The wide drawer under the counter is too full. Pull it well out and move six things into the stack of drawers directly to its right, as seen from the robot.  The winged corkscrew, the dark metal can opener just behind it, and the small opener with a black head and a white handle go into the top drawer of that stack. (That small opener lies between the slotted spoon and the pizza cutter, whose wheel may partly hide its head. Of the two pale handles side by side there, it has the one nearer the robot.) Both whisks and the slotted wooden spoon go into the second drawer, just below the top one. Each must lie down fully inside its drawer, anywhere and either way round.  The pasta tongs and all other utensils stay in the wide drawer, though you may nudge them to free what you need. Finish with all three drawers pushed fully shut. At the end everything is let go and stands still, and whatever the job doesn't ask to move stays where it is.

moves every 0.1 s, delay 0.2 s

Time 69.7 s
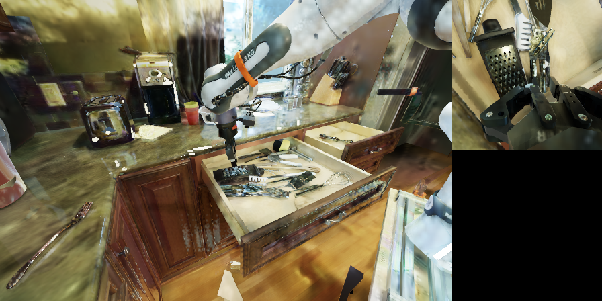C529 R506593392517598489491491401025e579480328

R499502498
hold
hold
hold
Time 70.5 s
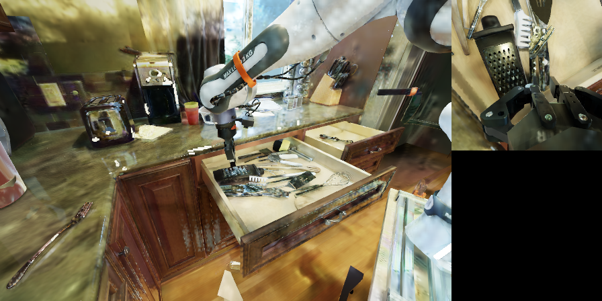C529 R505594391517598489492490401028e578481328

R510543495501499500517
R511547495501500501508
R510541496501500501507
R510542497
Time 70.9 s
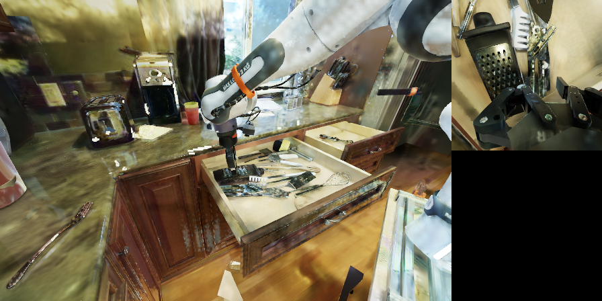C529 R507605389518598487493488401056e576484328

R510542497
R509538497
R508530498
R506521500
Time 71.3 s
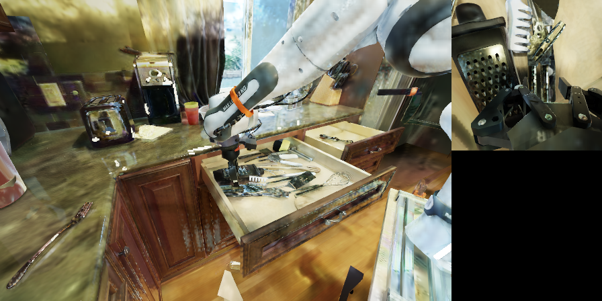C529 R509617388518597487493488401055e573489328

R504512500
R503507501
R503503501
R503503501
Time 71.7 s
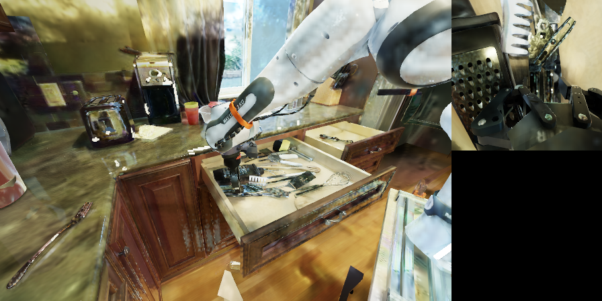C529 R510623387518597487493488401055e572491328

R503503500
R503503500
R503503500
R503503500
R504503499501500501460
R505503498501500501460
R505502497501500501460
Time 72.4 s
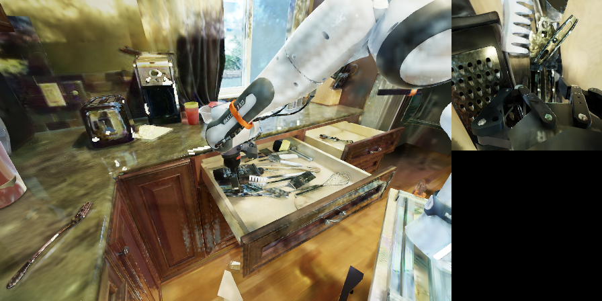C529 R510623388517598488493489401052e572491328

R505501496500500500460
R505501496500500500460
R505501496500500499460
R505501497
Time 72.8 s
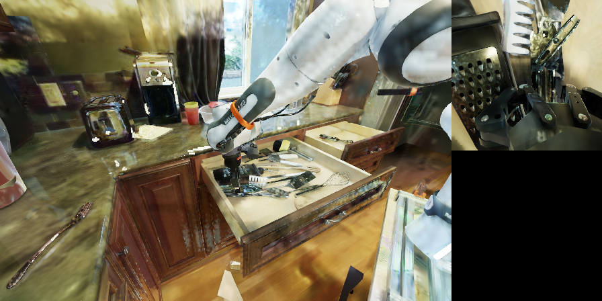C529 R510623388516598489493490401043e572491328

R504501497
R503501497
R503501498
R504490494
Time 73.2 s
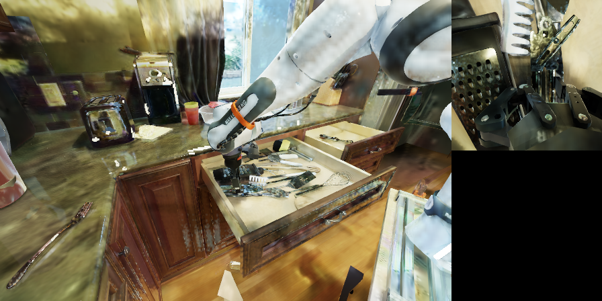C529 R510623388516598489493490401043e572490327

R504479490
R504459491
R502439496
R499421501
R499411503
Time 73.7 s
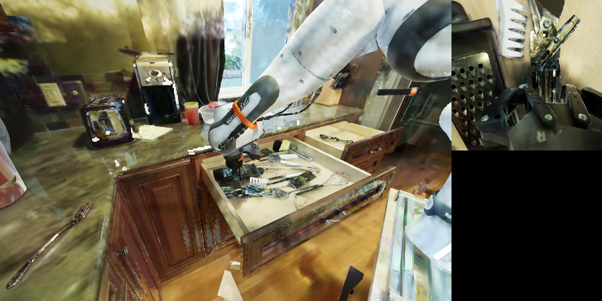C529 R512620384517598489494489401043e574487326

R500429503
R501451503
R503472504
R503484505502502498490
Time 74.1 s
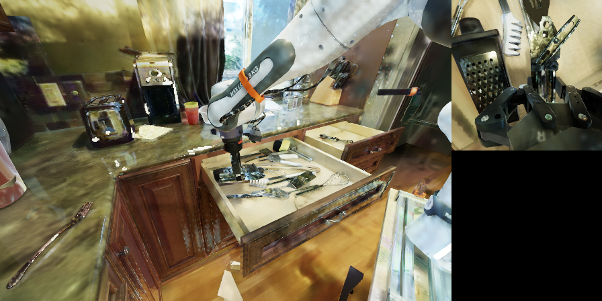C529 R510602384515598487495488401043e580479324

R502487506502502498490
R499485507503502498490
R498485506
R497487504
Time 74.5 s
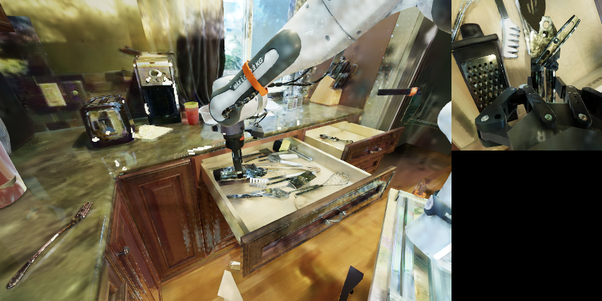C529 R512601384517598488494489401043e582477325

R496490503
R497495502
R498499501
R499502501
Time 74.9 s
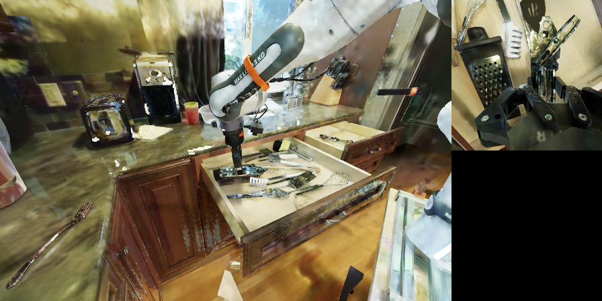C529 R512597385517598489492490401043e582476324

R499503501
R499503501
R499503501
R499503501
R499503501
R499503501
R499502501
R499501501
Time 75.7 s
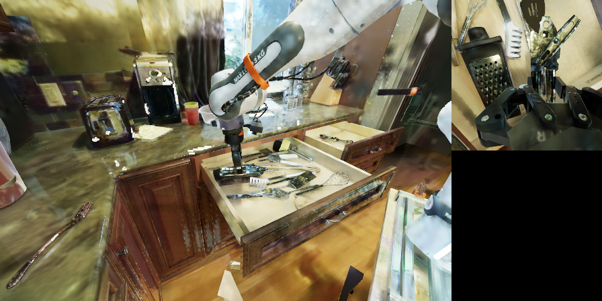C529 R511597385517598489492490401043e582476324

hold
hold
hold
hold
